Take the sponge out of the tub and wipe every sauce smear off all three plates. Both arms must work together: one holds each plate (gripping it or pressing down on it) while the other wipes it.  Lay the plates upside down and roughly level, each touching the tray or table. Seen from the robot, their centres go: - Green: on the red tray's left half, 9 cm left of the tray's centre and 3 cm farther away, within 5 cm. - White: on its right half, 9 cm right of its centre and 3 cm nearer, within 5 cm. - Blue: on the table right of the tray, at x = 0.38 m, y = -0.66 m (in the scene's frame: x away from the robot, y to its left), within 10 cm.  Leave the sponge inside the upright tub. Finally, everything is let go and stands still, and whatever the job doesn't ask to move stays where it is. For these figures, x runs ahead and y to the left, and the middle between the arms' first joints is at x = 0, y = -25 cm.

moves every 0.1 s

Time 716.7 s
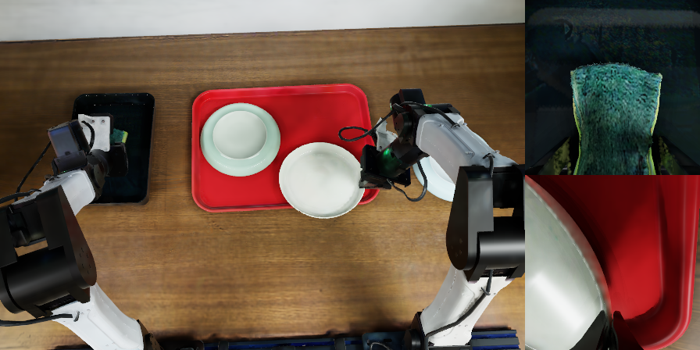C568 R551718331468594490594531484004 L415720354498578563600500503061

R498466509505497494497 L500492500500500500521
R497450510510493490497 L500484499
R495441512516488484497 L499461496501497500500
R494437517521485480497 L496434497504495501500
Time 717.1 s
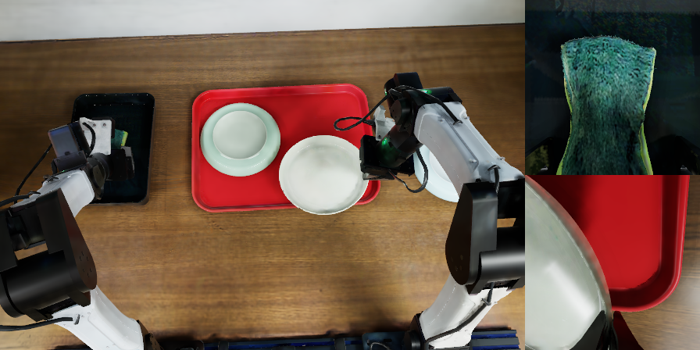C568 R550705332480598494598520492004 L416719350500581558600497504071

R495444518523483476497 L489416491509489504500
R497453517522483474497 L483414485511483506500
R498457518521483472497 L479429467509479506500
R499457521521483472497 L478448452506477504500
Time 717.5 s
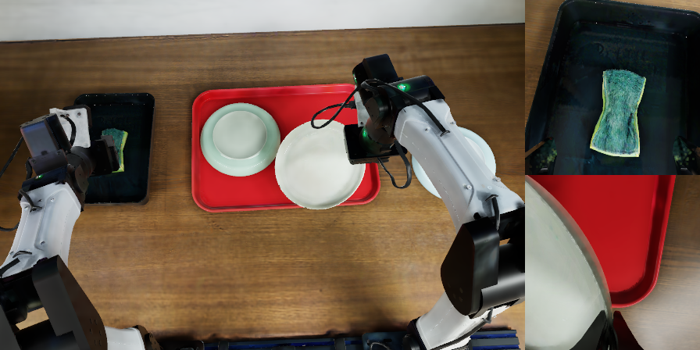C568 R547692337504599513599494512004 L413695343490575565598498518071

R498455524522482471497 L478468438503476503500
R498454524523482471497 L478477435503476503500
R498455524523482470497 L481483442502479503500
R497456526524482470497 L483487451502482503500
